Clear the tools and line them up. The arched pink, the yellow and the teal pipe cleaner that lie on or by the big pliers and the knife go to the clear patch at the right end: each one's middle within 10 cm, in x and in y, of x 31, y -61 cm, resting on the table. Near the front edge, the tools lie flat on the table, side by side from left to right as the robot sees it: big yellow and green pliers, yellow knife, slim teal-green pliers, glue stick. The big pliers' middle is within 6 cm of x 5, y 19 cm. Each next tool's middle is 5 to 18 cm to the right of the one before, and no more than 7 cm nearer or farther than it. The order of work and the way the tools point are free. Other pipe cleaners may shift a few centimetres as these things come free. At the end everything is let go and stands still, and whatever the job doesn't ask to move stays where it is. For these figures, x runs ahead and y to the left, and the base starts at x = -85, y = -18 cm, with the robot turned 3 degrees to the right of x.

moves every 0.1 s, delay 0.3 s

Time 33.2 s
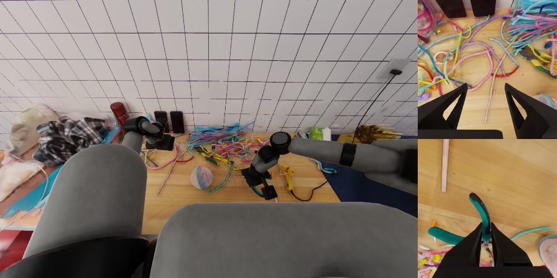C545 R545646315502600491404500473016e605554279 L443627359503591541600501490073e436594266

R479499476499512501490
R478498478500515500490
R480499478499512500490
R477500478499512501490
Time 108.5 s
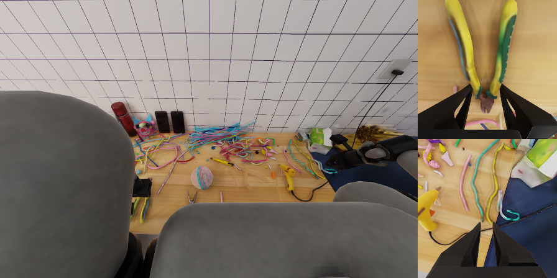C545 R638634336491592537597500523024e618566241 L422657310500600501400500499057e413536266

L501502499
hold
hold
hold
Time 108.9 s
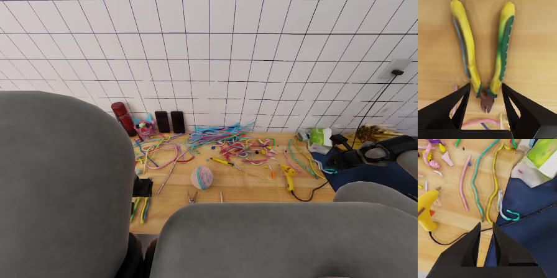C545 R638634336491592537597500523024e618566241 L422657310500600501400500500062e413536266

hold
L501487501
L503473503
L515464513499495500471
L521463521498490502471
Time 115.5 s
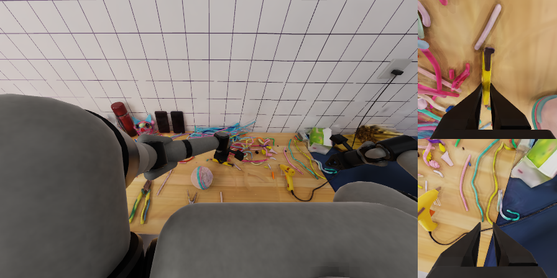C545 R638634336491592537597500523024e619566241 L515658356499600499467499406014e459568299

L501479501
L501470500
L494468501
L493482499
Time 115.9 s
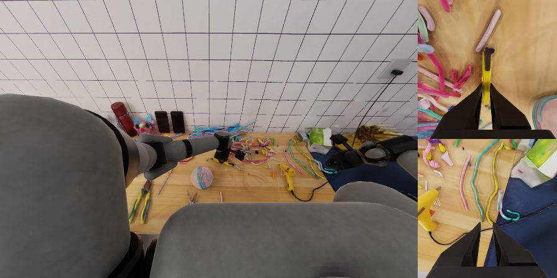C545 R638634336491592537597500523024e619566241 L516656357500600501466501406014e459568299

L494494499
L495500497
L495501496
L495502496
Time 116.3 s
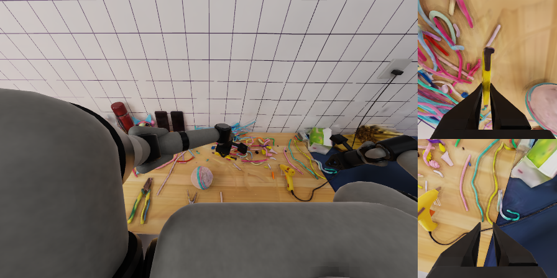C545 R638634336491592537597500523024e619566241 L517646358501600503465503406014e456563301

L497501498
L499499499
hold
hold
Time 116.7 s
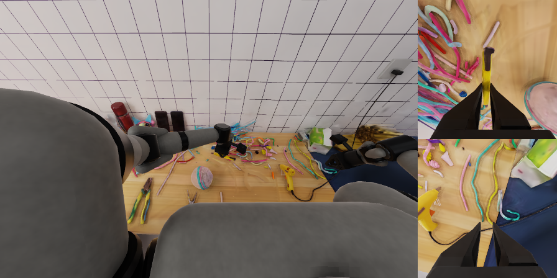C545 R638634336491592537597500523024e619566241 L516646358500600502466502406014e455562300

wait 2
L491490495500505500490
L481481490500511500490
L469472488500517501490
L461467488501518501490
L462471486501518501490
L464478486501516501490
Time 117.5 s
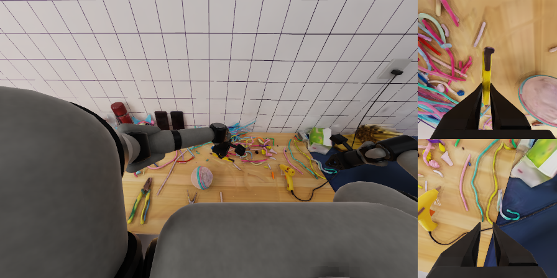C545 R638634336491592537597500523024e619566241 L512642354501600500457500410014e448559299

L473486487501513500490
L474489485501512500490
L473491483501514499490
L473492484501513500490
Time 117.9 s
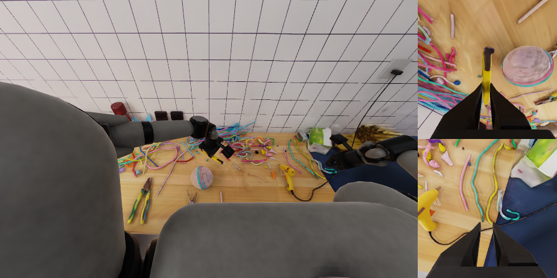C545 R638634336491592537597500523024e618566241 L499632347500600500437500423014e434547293

L471495484502512500490
L473497482502514499490
L472499480501514499490
L470499482502513500490
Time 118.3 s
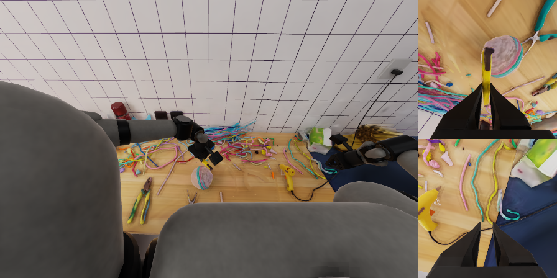C545 R638634336491592537597500523024e618566241 L489630339500600498424499435014e426540286

L471499481502514500490
L473500480501514499490
L474503479501513499490
L475506478502514499490
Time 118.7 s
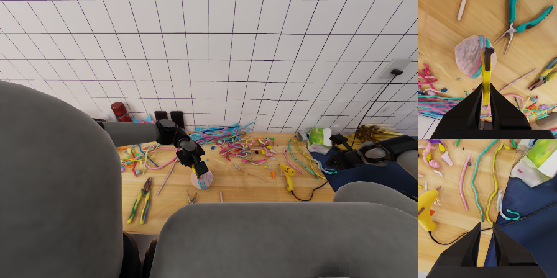C545 R638634336491592537597500523024e618566241 L478630330500600499413499450014e420534279

L476508478501514500490
L478511478501512500490
L481515478501511499490
L481518475500511499490
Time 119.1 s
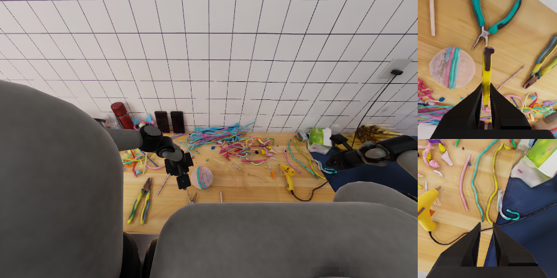C545 R638634336491592537597500523024e618566241 L467633321500600499405499468014e416529271

L487513482499508499490
L488514483499507499490
L487519481500509499490
L482522476500510500490
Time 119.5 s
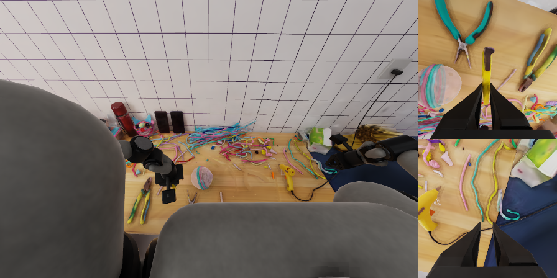C545 R638634336491592537597500523024e618566241 L459638312499600500402499482014e414528267

L487517479498507500490
L491514487499506499490
L493514491500506499490
L494514491500505499490
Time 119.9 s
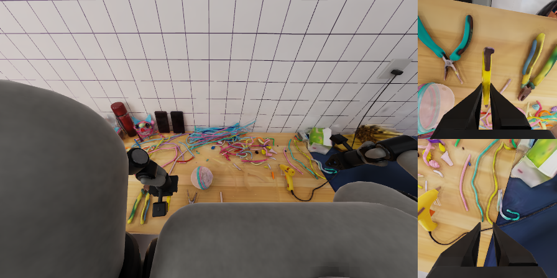C545 R638634336491592537597500523024e618566241 L454645304499600500400499493014e413529265

L497513490499504499490
L499511495
L500510499
L504509501
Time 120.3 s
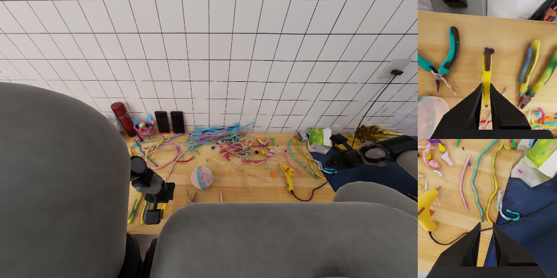C545 R638634336491592537597500523024e618566241 L451650301499600500400499499014e413531265

L505508501
L504507502
L503508502
L503507503
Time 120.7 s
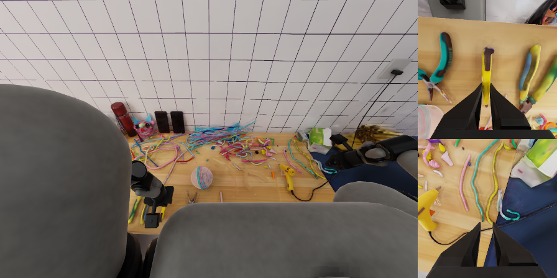C545 R638634336491592537597500523024e618566241 L449654299499600499400499499014e413533265

L504504502
L504501502
L504500503
L504500503
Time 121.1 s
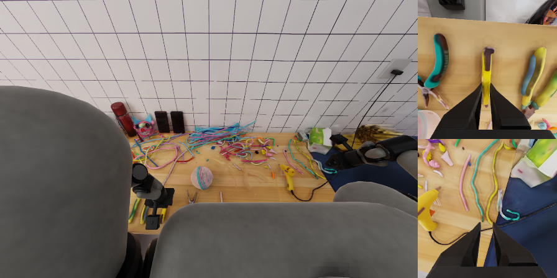C545 R638634336491592537597500523024e618566241 L449657299499600499400499499014e413535266

L504500502
L503500501
hold
L501500501500500500516
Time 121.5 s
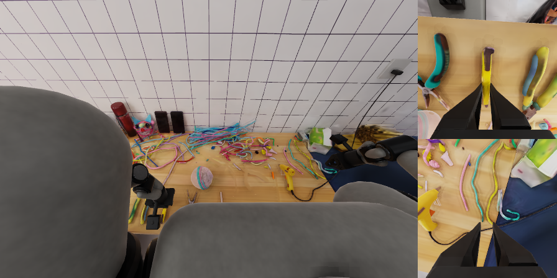C545 R638634336491592537597500523024e618566241 L450657299499600499400499500014e413535266

L500500501500500500516
L500499500500500500515
hold
hold
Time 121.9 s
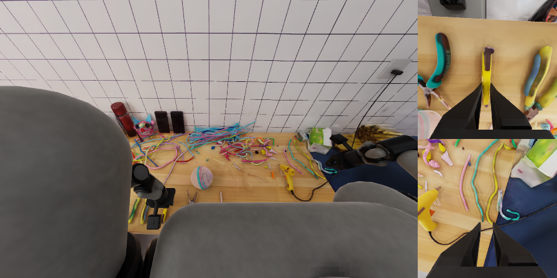C545 R638634336491592537597500523024e618566241 L450657299500600499400500500020e414536267

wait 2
L499487500
L498475500
L496459501
L491452499
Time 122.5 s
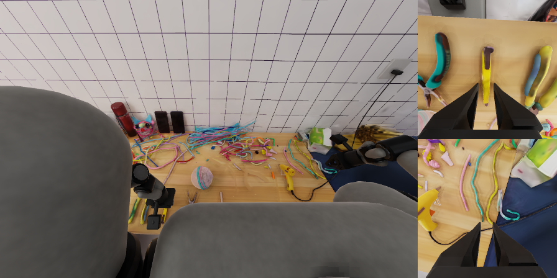C545 R638634336491592537597500523024e618566241 L451657299500600499400500500029e413535266

L491458498
L492467500
L495483497
L496494496
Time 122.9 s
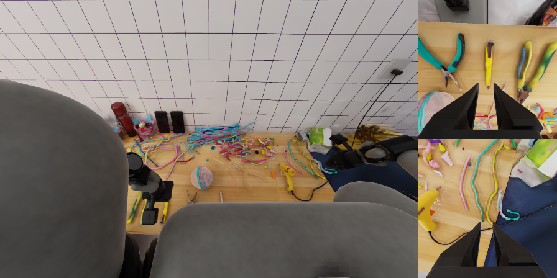C545 R638634336491592537597500523024e618566241 L451642301502600501400502501029e413526261

L497499496
L497499496
L497499496
L497499496
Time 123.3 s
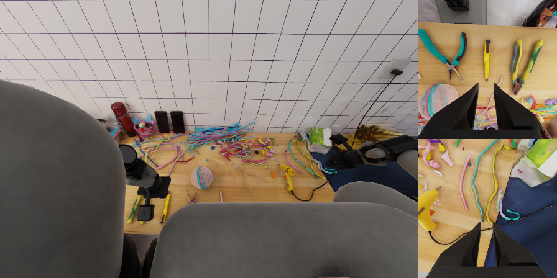C545 R638634336491592537597500523024e618566241 L450636301501600501400501501029e413521258

L498499497
hold
hold
hold
hold
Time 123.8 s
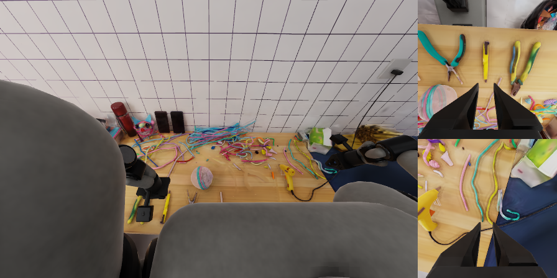C545 R638634336491592537597500523024e618566241 L449636300500600500400500500029e413521258

hold
hold
hold
hold
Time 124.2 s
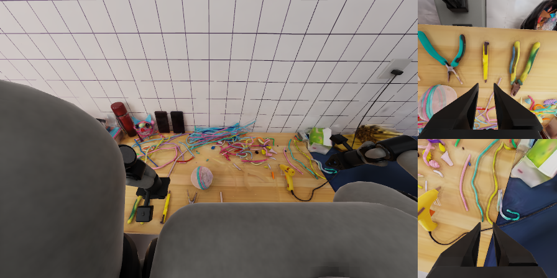C545 R638634336491592537597500523024e618566241 L449636300500600500400500500029e413521258

hold
hold
hold
hold
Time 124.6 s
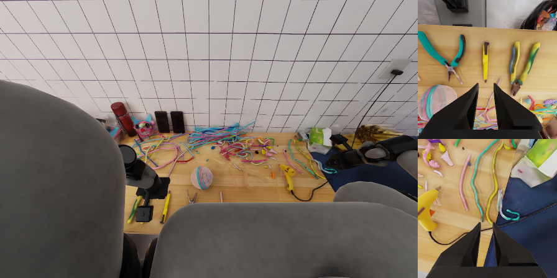C545 R638634336491592537597500523024e618566241 L449636300500600500400500500029e413521258

hold
hold
hold
hold
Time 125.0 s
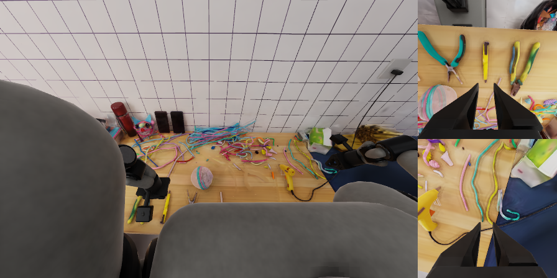C545 R638634336491592537597500523024e618566241 L449636300500600500400500500029e413521258

done
